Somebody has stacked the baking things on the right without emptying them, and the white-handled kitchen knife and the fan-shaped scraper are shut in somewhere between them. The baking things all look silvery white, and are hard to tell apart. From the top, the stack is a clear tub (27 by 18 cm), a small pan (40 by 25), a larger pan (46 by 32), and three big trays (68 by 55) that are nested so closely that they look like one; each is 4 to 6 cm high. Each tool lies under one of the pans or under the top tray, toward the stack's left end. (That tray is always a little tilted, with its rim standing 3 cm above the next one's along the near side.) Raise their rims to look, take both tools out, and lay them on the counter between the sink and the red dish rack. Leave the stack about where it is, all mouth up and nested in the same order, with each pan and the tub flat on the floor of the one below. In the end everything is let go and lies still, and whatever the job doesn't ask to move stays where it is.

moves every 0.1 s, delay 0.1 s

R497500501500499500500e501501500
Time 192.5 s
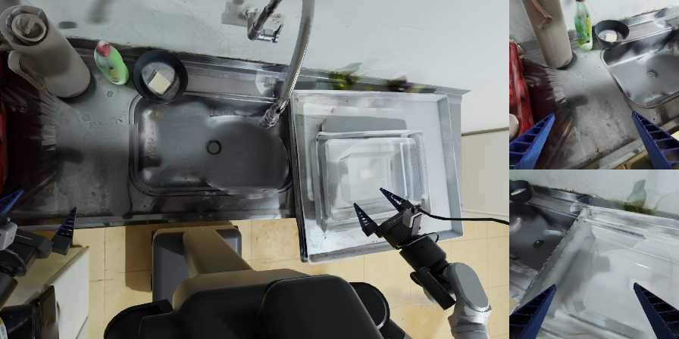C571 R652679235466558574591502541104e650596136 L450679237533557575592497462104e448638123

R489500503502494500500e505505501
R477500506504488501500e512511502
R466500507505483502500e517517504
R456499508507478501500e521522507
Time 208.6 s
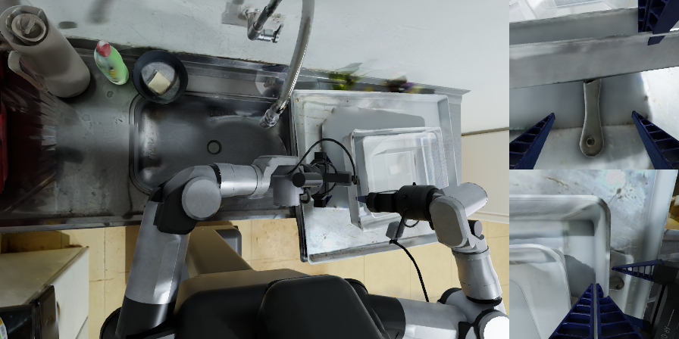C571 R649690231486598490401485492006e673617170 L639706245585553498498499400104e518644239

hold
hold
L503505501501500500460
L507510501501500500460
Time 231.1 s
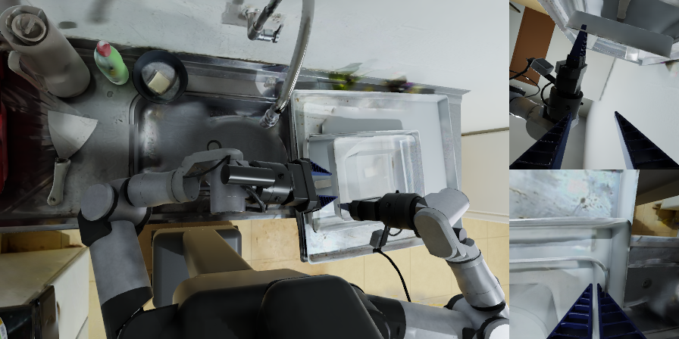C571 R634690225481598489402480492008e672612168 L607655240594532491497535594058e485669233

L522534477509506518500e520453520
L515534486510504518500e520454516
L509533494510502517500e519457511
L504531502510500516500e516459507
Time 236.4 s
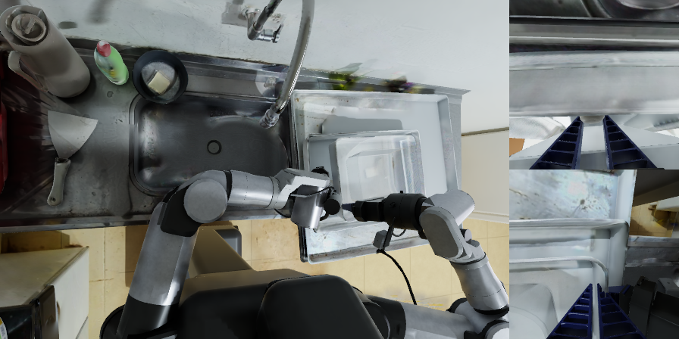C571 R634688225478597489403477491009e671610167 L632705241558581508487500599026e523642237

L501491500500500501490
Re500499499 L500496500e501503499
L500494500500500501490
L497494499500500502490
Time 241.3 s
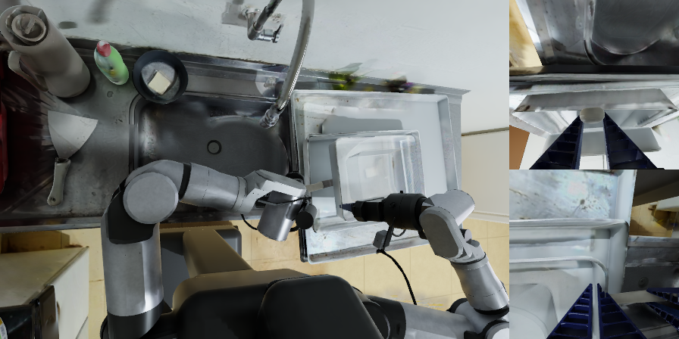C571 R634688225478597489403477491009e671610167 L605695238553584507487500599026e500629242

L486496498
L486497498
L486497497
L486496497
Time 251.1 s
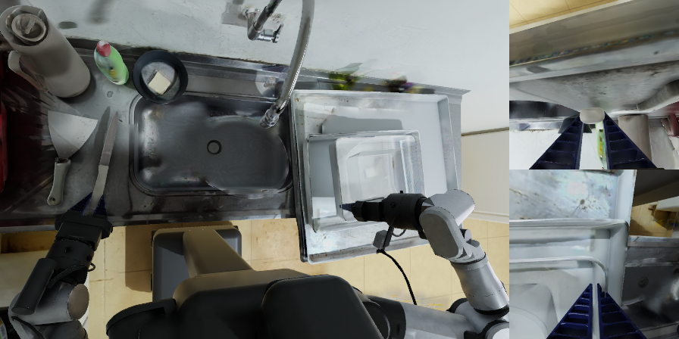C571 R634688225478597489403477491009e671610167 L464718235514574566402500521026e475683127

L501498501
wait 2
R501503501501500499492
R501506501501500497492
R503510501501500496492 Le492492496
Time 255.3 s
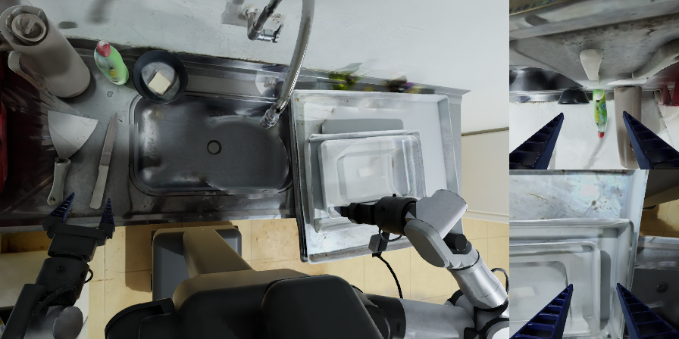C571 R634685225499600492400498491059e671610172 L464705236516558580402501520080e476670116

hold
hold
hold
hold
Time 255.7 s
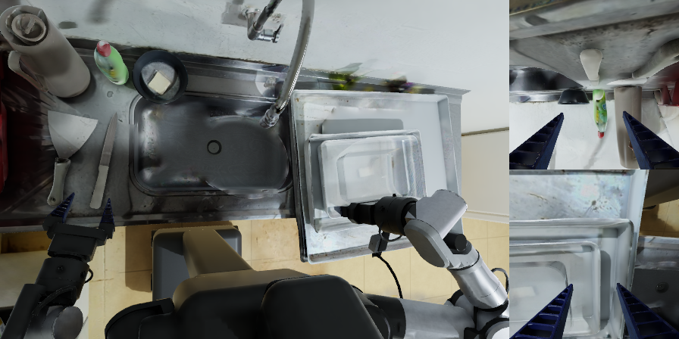C571 R634685225499600492400498491059e671610172 L464705236516558580402501520080e476670116

hold
hold
hold
hold
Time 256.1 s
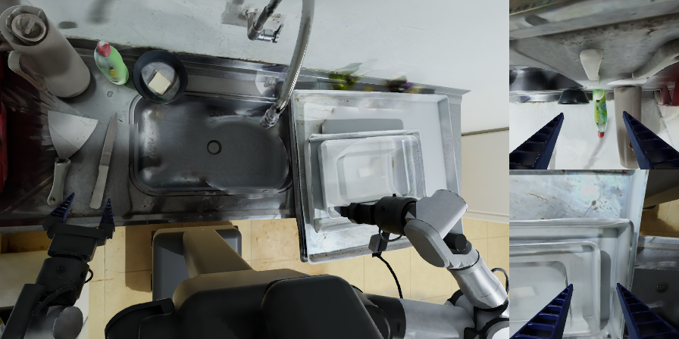C571 R634685225499600492400498491059e671610172 L464705236516558580402501520080e476670116

done
